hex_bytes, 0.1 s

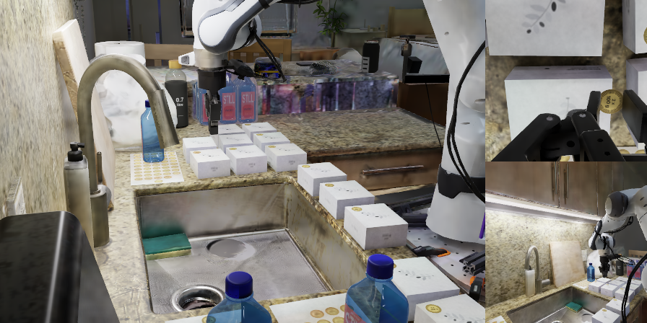R -78 367 1364, 2 100 1, 19 0 -98, 18. Camera 459, 0 32 95, 100 0 0

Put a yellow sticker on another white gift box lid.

88172482D800800800E4B
